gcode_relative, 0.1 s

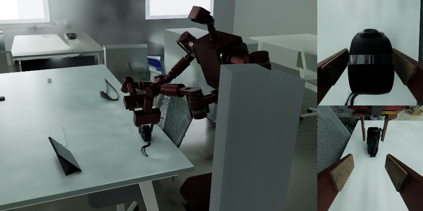R 441 -132 97, 0 85 -53, 100 1 0, 49. L 453 4 56, -2 -38 -93, -100 1 2, 63. Camera 978 1677 844, -32 -88 -34, -94 34 0

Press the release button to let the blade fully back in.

T1 G91 G1 X0.0 Y0.0 Z0.0 A0.0 B0.0 C0.0 S49.5
T2 G91 G1 X0.0 Y0.0 Z5.1 A0.0 B0.0 C0.0 S61.5
